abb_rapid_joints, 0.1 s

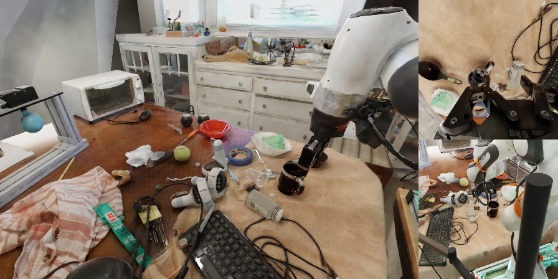R joints -2 -20 9 -159 -3 145 21, 392 36 166, 8 -7 -99, 21 98 -5, 65. Camera 380 533 506, 46 -72 -52, -85 -53 -1
MoveAbsJ [-1.9,-19.9,9.4,-159.3,-3.5,144.8,20.9], vmax, fine, tool0;
g_MoveTo 65.3;

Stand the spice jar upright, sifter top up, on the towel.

MoveAbsJ [-2.9,-12.0,12.7,-158.2,-6.0,154.4,27.2], vmax, fine, tool0;
g_MoveTo 65.0;
